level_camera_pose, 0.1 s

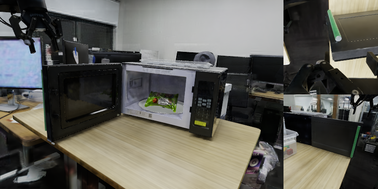R -299 15 594, 26 96 -9, 62 -10 78, 66. Camera 311, 1 23 97, 100 -5 0
R425504399526596491562490578066

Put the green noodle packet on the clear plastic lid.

R435502398527596505565478572066
